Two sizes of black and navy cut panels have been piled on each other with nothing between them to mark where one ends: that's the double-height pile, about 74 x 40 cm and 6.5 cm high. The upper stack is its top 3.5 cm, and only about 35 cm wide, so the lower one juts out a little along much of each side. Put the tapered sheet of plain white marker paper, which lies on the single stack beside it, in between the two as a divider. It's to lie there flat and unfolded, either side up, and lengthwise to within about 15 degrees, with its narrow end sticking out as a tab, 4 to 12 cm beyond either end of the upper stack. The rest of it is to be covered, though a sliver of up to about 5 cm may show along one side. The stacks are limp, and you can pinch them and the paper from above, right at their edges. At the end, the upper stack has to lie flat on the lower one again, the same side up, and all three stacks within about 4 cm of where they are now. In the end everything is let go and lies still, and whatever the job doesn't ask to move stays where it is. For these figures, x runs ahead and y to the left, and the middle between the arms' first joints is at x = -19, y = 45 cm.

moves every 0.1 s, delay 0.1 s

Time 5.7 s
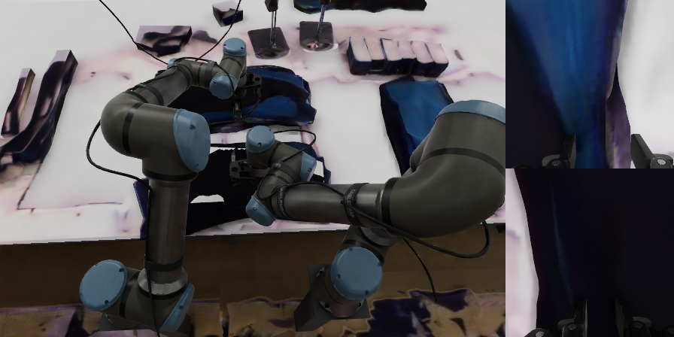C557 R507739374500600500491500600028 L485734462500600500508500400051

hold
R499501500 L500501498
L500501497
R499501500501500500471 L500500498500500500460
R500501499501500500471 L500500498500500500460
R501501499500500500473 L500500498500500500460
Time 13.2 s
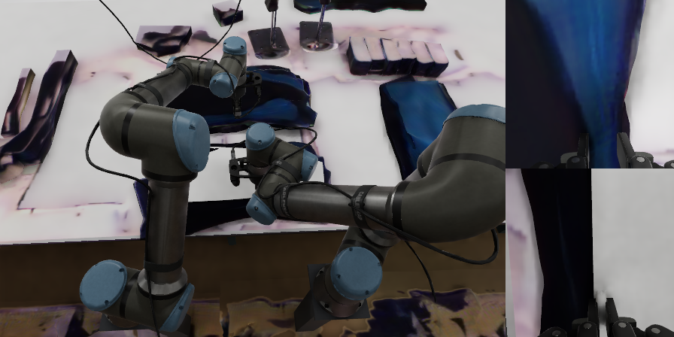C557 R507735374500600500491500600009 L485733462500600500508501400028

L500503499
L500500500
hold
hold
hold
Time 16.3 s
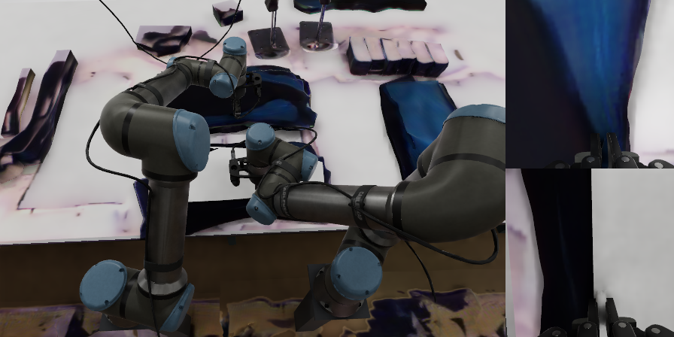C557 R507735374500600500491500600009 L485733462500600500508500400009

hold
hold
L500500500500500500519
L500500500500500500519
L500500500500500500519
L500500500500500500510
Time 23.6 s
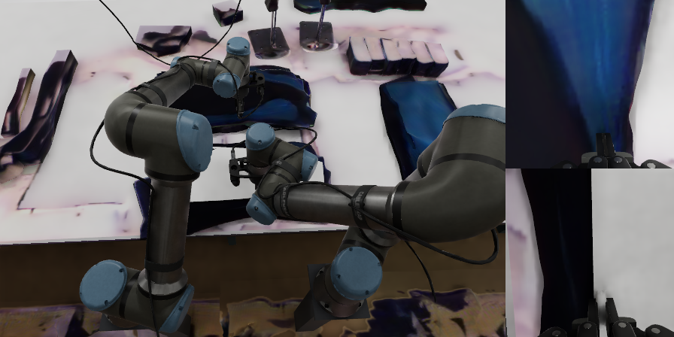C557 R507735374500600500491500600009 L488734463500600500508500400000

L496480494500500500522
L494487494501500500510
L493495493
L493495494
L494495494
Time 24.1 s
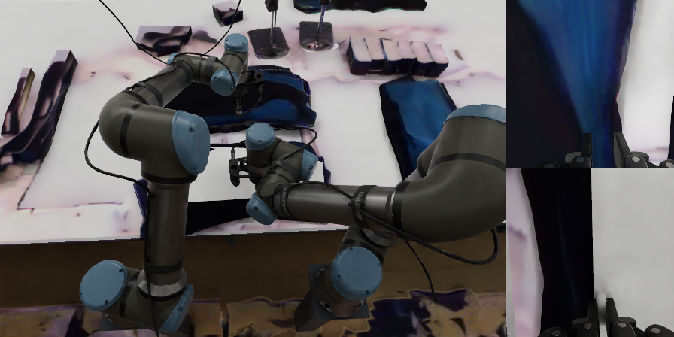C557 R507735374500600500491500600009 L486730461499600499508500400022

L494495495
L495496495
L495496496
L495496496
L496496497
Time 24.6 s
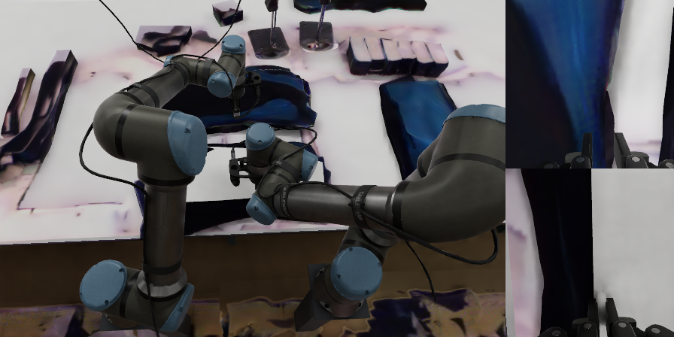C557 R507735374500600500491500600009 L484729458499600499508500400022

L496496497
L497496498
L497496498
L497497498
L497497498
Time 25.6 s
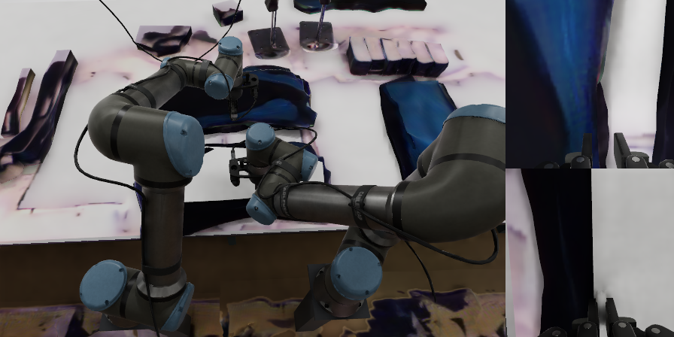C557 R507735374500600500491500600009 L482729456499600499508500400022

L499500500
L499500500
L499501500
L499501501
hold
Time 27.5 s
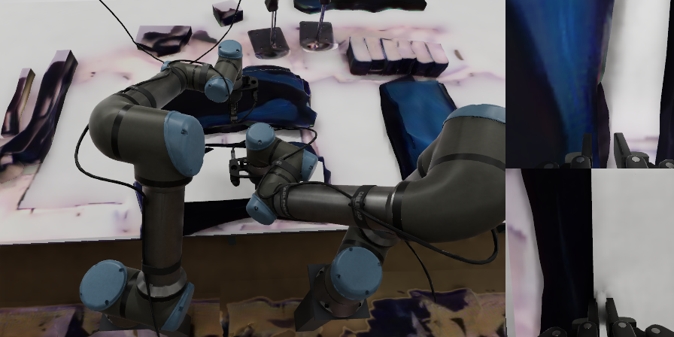C557 R507735374500600500491500600009 L482731456499600500508500400022

L500503500
L500503500
L500503500
L500503500
L500503500
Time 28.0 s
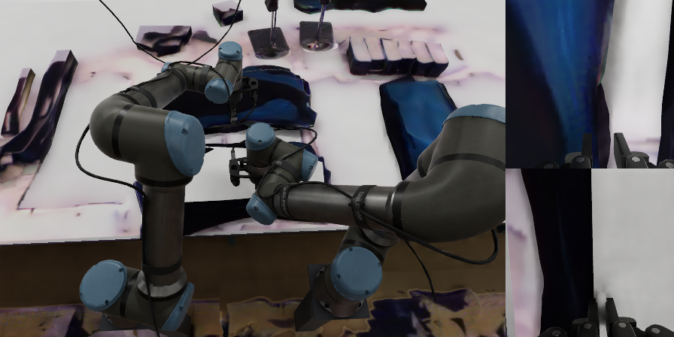C557 R507735374500600500491500600009 L482733456499600500508500400022

L500503500
L500503500
L500503500
L500503500
L500503500
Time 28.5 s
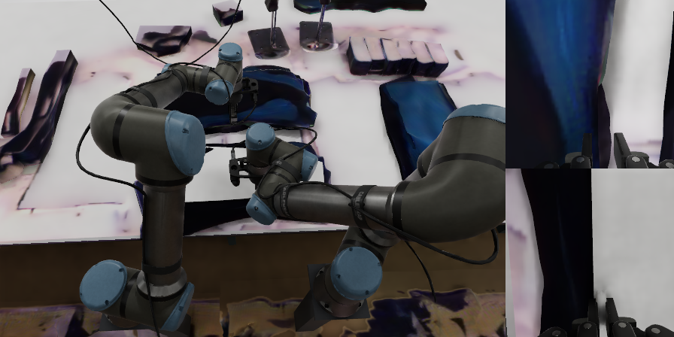C557 R507735374500600500491500600009 L482734456499600500508500400022

L500503500
L500500500
hold
L500499499
L500498499
L500497499
L501497499
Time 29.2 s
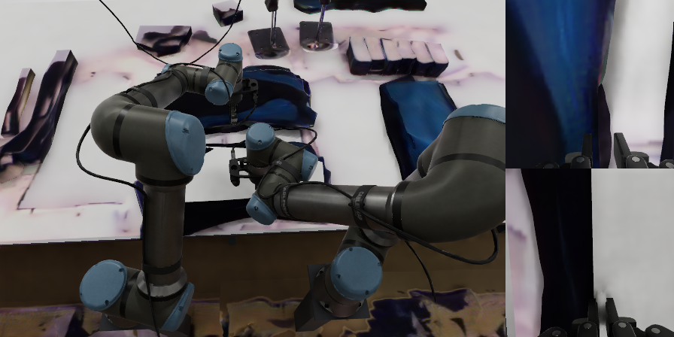C557 R507735374500600500491500600009 L482734456500600500508500400022

L501496499
L501496500
L501496500
L501497500
L501497500
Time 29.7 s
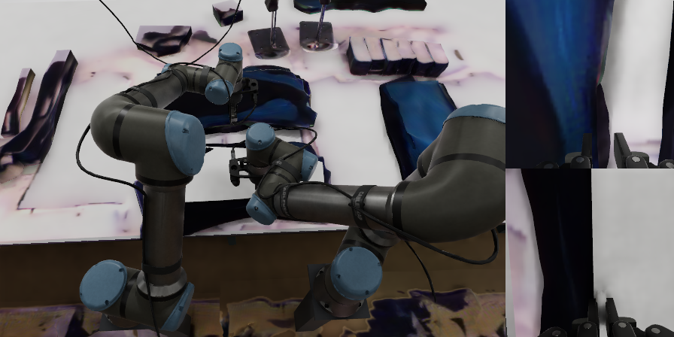C557 R507735374500600500491500600009 L482734455499600500508500400022

L501497500
L501497500
L501498500
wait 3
L500500502
L500501502
L500501502
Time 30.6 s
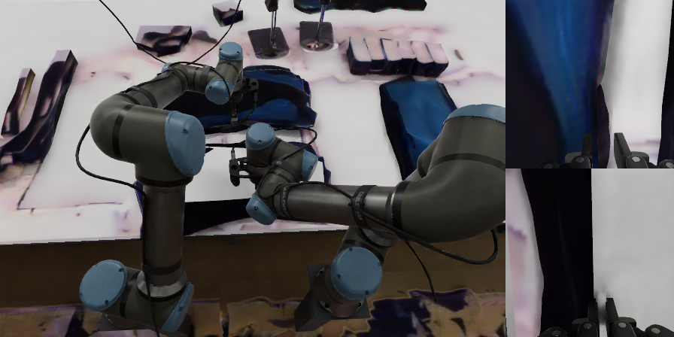C557 R507735374500600500491500600009 L482733456500600500508500400022

L499503500500501500478
L499503500500501500478
L499504500500500500478
L499503500499499500491
L499503500499500500491
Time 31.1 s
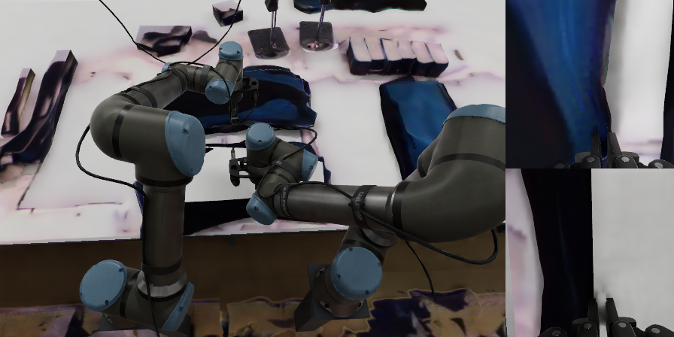C557 R507735374500600500491500600009 L482733456500600501508501400009

L499502500500500500491
hold
hold
hold
hold
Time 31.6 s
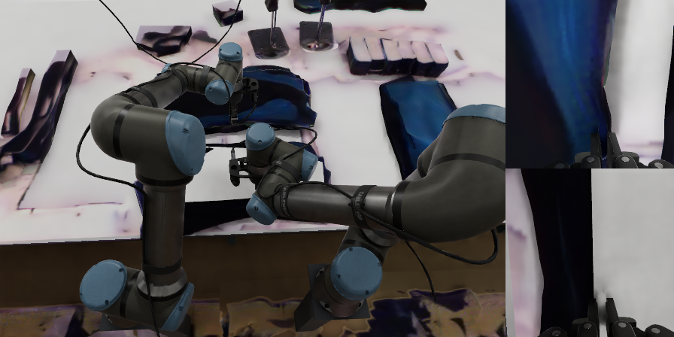C557 R507735374500600500491500600009 L482734456500600500508500400009

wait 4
L500496505
L499493510
L499493512
R499500502500501500491 L499494512
R497500503500502500491 L500494513
R497500504 L500494512
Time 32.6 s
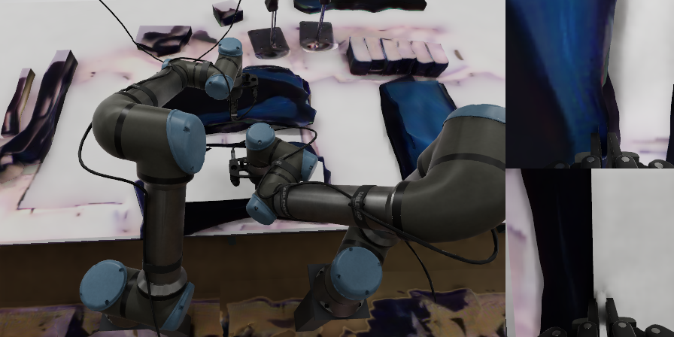C557 R507735374500600500491500600009 L482731460500600500508500400009

R496500504500502500491 L500492509
R495500505500503500491 L500488506
R493500505500503500491 L500484508
R494500505500503500491 L500484507
R496500504 L500489506
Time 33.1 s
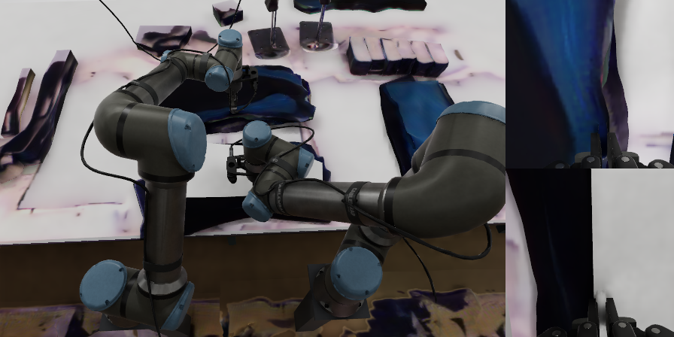C557 R505736376500600500495500600009 L482726463500600500508500400009

R496499504 L500490506
R496499503500502500491 L500489507
R496499503 L500485510
R497500503500503500491 L500486510
R496500504 L500486510
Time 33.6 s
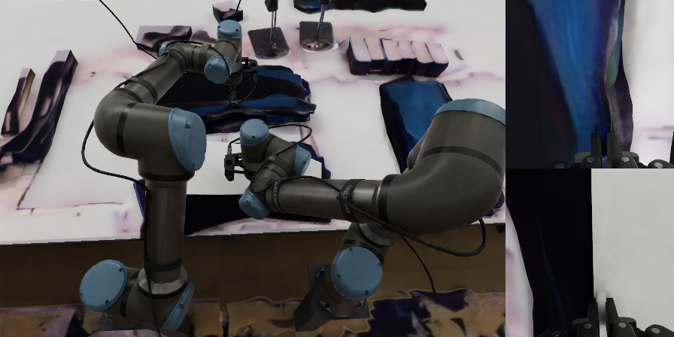C557 R503735377500600500498500600009 L481721466500600500508500400009

R496500504500502501491 L500486509
R496500504 L501486509
R497500502500502500491 L501490506
R497500502 L501490507
R497500502 L500489509
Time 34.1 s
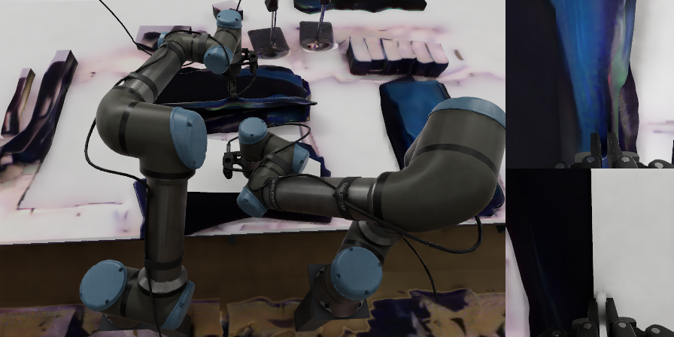C557 R502735379500600500500500600009 L481715470499600500508500400009

R497500503500501500491 L500486512
R497500504500502500491 L500487511
R497500504 L501486511
R496500504500502500491 L501486511
R496500503 L501486512
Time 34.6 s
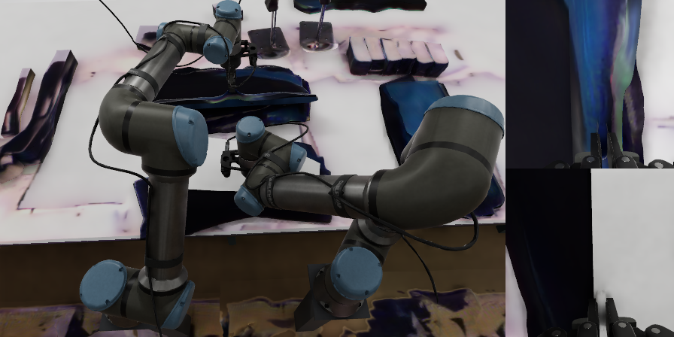C557 R501736380500600500502500600009 L481710474499600500508500400009

R496499503500502501491 L501487511
R497500503 L501487512
R497500503500502500491 L501487512
R496500503500502500491 L500487513502501499491
R496499503 L500487513
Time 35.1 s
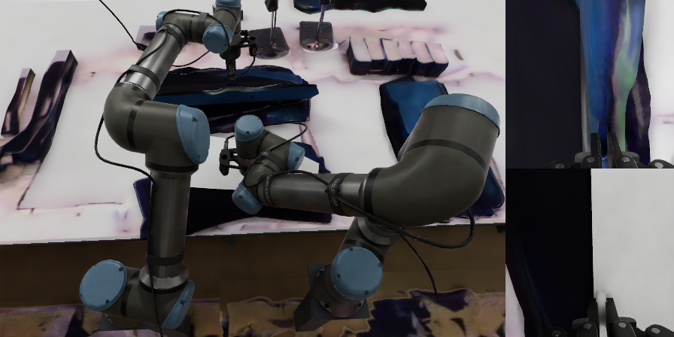C557 R499736381500600500505500600009 L481705479499600500508500400009

R496500503500502500491 L501488513
R497500504 L501487513502500499491
R497500503500502500491 L501488513
R497500503 L501487512
R498500502 L501490509
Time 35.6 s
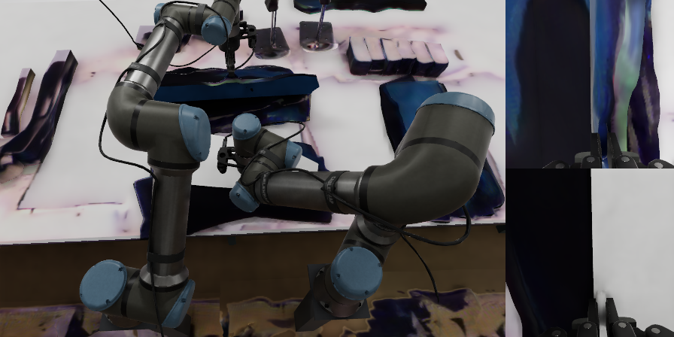C557 R498735382500600500507500600009 L480700485500600502508502400009

R498500502500501500491 L501492508502500499491
R498499502 L501493509503500499491
R497499503500502500491 L501491512504500499491
R498500502 L502492510503500499491
R498500502 L501492509
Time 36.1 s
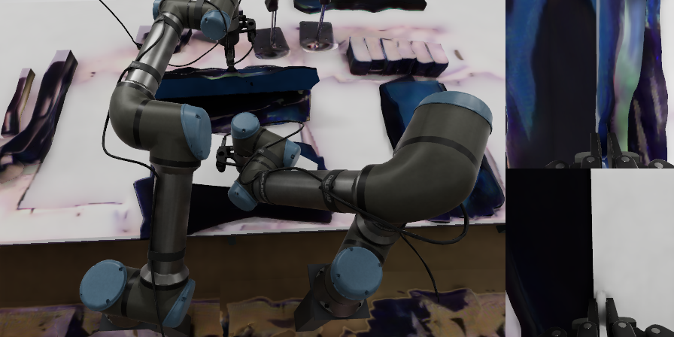C557 R497735383500600500509500600009 L480697488501600505508505400009

R498500501 L501493508502501499491
R498500502500501500491 L501493508
R499500502 L501495507502501499491
R499500502 L501494507
L501495505502500499491
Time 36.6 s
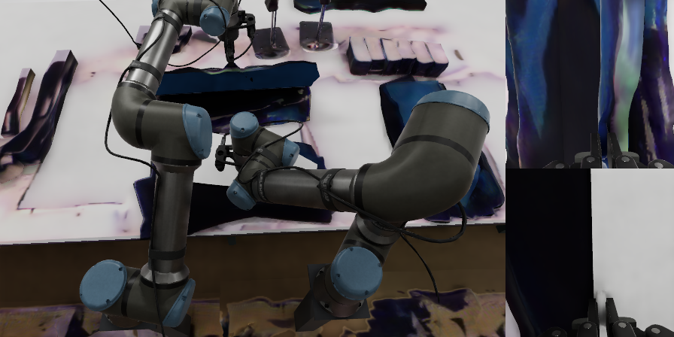C557 R496735383500600500510500600009 L480694492502600507508507401009

R499500501 L501494505
L501496504
R498500501500501500491 L501494505502500499491
L501496504
L502496504
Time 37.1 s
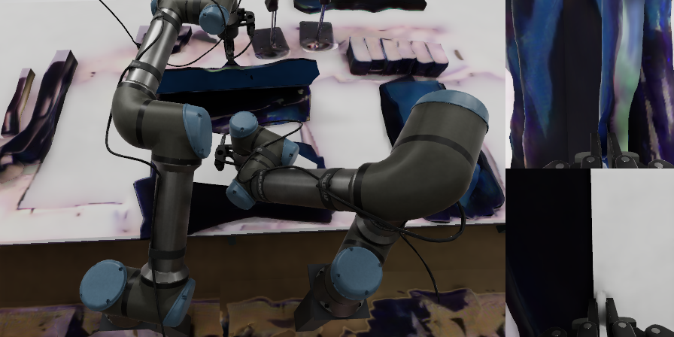C557 R496735384500600500510500599009 L480693493503600509508508401009

L502496503
L501496504502500500491
R499500501 L501497503
L501496503
L501493503
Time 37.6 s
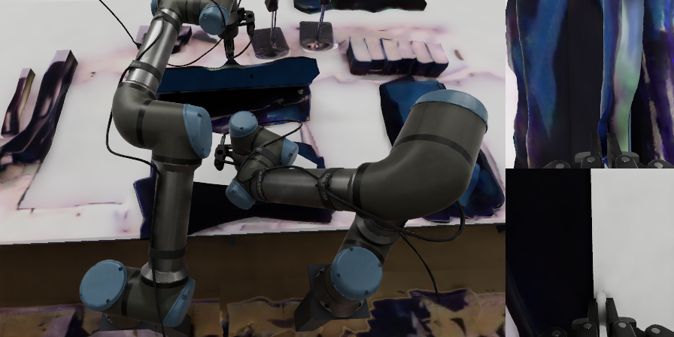C557 R496735384500600500511500599009 L480693494503599510508510401009

L501496503
L501497503501500499491
R499500501500501500491 L501497503
L501496503
L501495504502501499491
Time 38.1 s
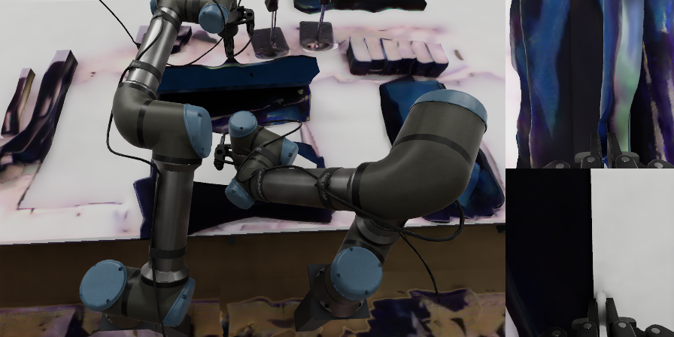C557 R495735384500600500511500599009 L480692495503599510508510401009

L501498502
L501499502
L501495501
L501494501
L501495500
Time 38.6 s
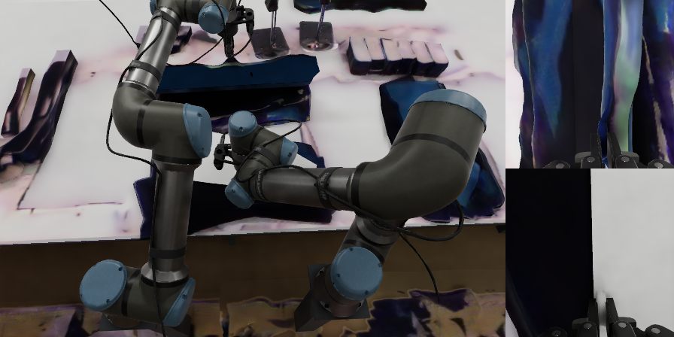C557 R495735384500600500511500599009 L480692496504599511508511401009

L501498500
hold
hold
hold
hold
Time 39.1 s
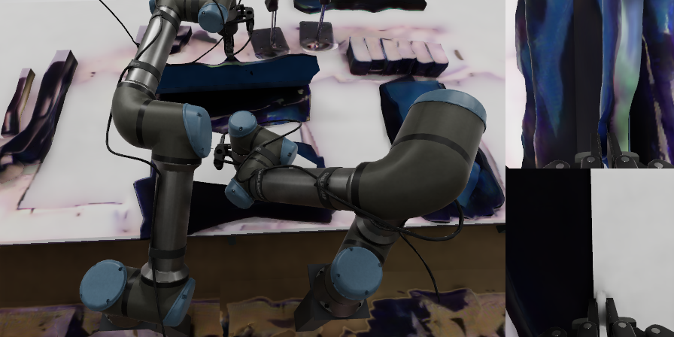C557 R495735384500600500512500599009 L480691496504599512508512401009

L500489520508501498491
L500477541515503496491
L499479537513502496491
L499491517506501498491
L500503500
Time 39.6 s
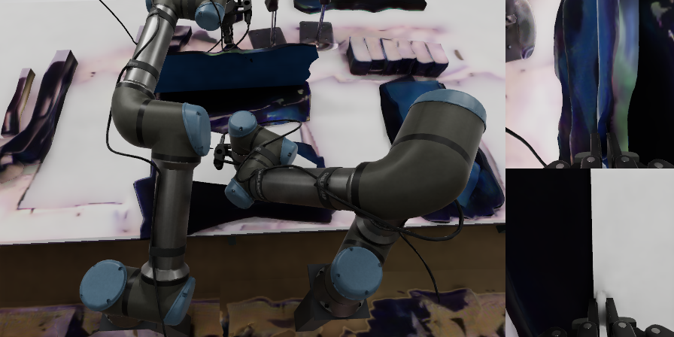C557 R495735384500600500512500599009 L480684506508596525506525403009

L500502500
hold
hold
hold
hold
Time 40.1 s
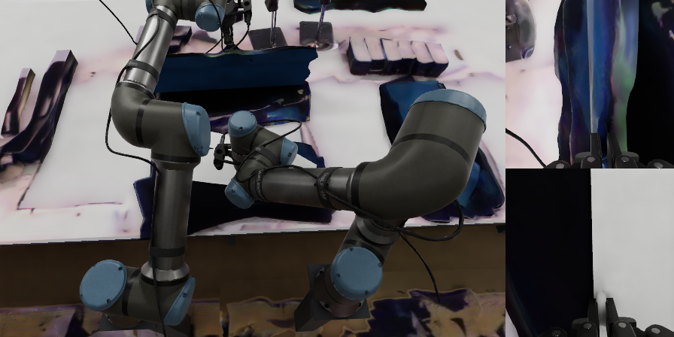C557 R495735384500600500512500599009 L480685506508596525506525403009

hold
R500500505
R500498519501498501491
R501497540502495502491
R504495562503492502491
